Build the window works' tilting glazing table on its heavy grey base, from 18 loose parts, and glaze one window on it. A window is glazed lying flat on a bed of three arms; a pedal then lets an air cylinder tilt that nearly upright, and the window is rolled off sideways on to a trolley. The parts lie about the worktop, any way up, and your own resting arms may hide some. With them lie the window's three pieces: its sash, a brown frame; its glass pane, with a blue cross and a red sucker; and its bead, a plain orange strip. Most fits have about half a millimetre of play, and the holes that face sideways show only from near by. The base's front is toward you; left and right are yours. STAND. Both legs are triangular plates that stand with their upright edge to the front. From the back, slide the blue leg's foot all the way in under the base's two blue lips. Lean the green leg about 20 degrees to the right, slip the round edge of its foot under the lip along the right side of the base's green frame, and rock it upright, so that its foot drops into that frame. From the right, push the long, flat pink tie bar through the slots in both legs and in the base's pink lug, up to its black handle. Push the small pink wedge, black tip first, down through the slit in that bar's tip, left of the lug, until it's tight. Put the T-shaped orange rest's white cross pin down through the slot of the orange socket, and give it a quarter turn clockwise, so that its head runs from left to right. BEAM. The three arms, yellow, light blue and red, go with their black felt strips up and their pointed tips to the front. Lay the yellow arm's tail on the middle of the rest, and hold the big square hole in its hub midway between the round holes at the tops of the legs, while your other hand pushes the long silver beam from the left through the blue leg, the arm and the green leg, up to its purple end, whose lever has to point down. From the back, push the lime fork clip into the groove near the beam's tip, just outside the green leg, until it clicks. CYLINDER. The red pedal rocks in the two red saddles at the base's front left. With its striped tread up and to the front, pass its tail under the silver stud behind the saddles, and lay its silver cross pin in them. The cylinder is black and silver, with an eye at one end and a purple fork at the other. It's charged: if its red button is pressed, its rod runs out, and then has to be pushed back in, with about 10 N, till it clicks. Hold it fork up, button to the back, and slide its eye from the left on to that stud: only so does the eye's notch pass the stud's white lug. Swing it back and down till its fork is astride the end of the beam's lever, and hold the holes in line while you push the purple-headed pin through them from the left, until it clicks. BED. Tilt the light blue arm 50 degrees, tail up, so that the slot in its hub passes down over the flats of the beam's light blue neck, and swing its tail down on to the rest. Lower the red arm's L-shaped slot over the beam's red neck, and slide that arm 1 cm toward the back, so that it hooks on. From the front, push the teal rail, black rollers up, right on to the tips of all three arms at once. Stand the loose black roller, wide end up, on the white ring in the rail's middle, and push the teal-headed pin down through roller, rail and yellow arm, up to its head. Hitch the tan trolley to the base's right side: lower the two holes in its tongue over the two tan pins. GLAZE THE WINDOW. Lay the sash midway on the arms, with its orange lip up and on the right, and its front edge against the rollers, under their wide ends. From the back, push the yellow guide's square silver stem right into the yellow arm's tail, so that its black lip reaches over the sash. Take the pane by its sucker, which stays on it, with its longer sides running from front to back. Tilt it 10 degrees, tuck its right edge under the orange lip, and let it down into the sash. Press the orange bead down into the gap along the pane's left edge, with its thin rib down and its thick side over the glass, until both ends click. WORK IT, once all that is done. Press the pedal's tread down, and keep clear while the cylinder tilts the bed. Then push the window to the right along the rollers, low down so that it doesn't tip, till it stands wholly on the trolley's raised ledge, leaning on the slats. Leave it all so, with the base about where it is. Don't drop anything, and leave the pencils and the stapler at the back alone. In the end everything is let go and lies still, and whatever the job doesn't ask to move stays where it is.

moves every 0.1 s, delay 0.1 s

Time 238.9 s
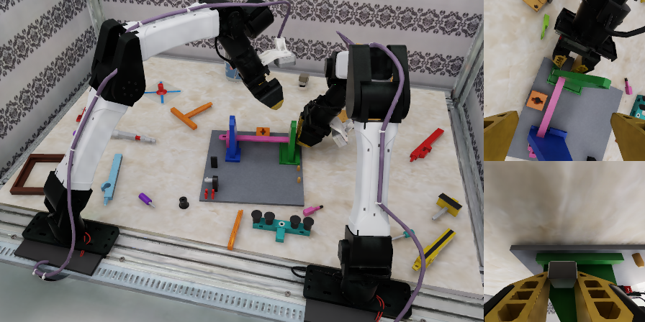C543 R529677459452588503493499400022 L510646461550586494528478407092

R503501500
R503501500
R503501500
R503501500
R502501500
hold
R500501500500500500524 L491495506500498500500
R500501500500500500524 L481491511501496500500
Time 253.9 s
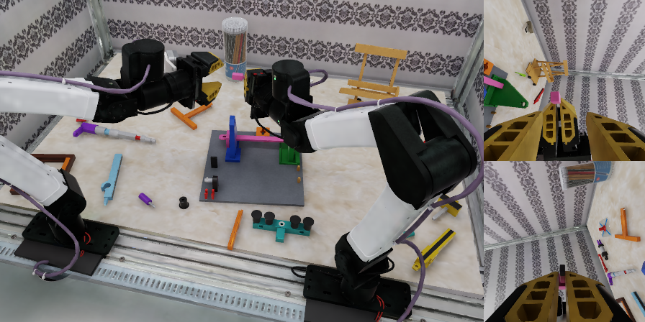C543 R495624453458512590490598483004 L481618448575516564512401511042

R501488500509499500496 L503500496501500496500
R500489501508499500496 L502500498
R500490501507499500496
R500491501507499499496
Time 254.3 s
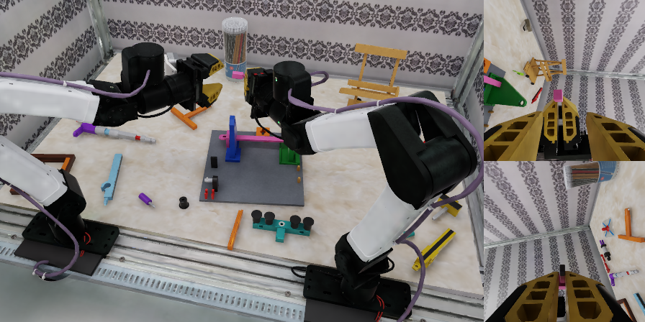C543 R495623453458510590490598485004 L482618447575513565509401510042

R500492500507499499496
R501492500506499500496 L501503500
R500493500504499500496 L500504500
R500493500503499501496 L500503499
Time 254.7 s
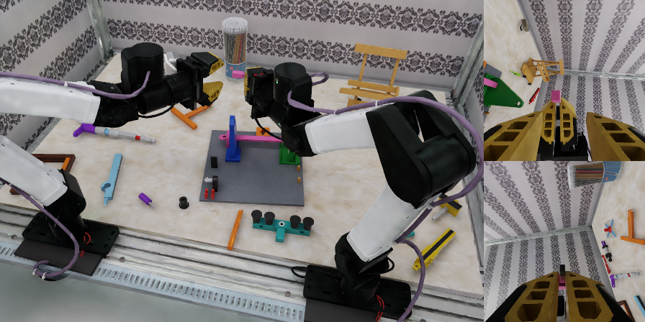C543 R495622453457506590491599489004 L482618447575512565508401509042

R499496500
hold
hold
hold
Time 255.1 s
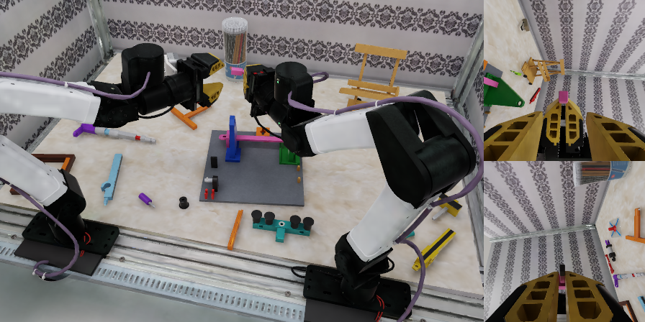C543 R495620453457504590490599491004 L482618447575512565508401509042

R501502501
R501502501
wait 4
L505503504
L510504508499499501500
L510503508
L511494510
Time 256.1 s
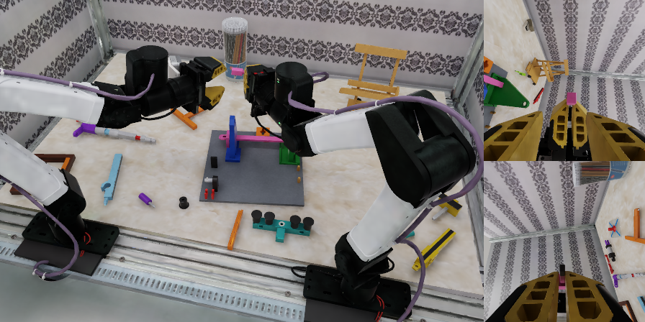C543 R495621453457504590490599491004 L483622448575517564512401512042

L511483511503499495500
L511479511503498494500
L510478511504499494500
L509477511504499494500
